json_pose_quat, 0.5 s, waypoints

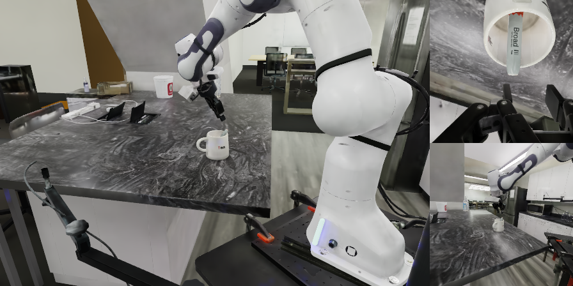R 641 -145 176, -12 -41 -90, 96 -29 0, 41. Camera -264 569 524, 74 -56 -38, -60 -80 0
{"arm": {"position": [0.641, -0.145, 0.176], "rotation": [0.131, 0.783, 0.582, -0.176], "gripper": 0.041}}

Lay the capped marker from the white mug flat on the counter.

{"arm": {"position": [0.624, -0.163, 0.121], "rotation": [0.122, 0.809, 0.546, -0.179]}}
